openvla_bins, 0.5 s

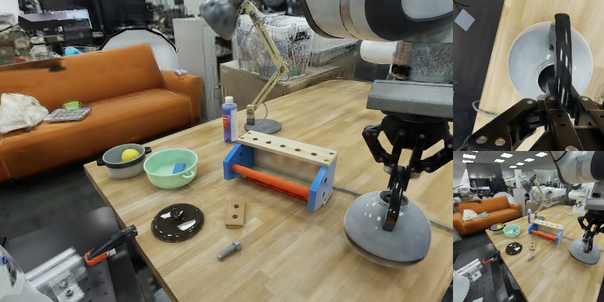R 285 48 449, 6 89 46, -84 -20 51, 15. Camera 446, -5 -88 -48

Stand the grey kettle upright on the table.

146 137 145 128 128 128 0
